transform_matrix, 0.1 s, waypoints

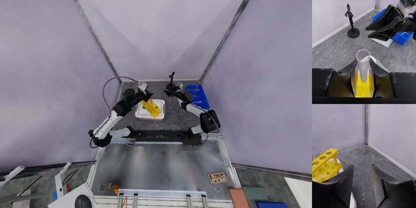R 350 -49 312, 48 84 26, 87 -49 0, 36. L 243 78 407, 71 -68 -16, -69 -72 -3, 17. Camera -164 12 955, 49 4 -87, 1 -100 -4
right matrix: -0.126 0.869 0.478 0.350 -0.232 -0.494 0.838 -0.049 0.965 -0.005 0.264 0.312; gripper: 0.036
left matrix: 0.097 -0.694 0.713 0.243 -0.137 -0.719 -0.681 0.078 0.986 -0.031 -0.165 0.407; gripper: 0.017

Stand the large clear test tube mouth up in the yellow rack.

right matrix: -0.127 0.868 0.481 0.350 -0.226 -0.497 0.838 -0.049 0.966 -0.002 0.259 0.312
left matrix: 0.111 -0.684 0.721 0.243 -0.117 -0.730 -0.674 0.078 0.987 -0.009 -0.161 0.403; gripper: 0.000
